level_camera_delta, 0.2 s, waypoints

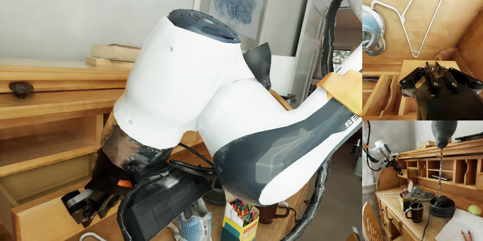R -119 259 328, -40 86 31, -60 0 -80, 22. Camera 451, 2 25 97, 100 -10 0

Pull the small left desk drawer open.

R512500491499501499478
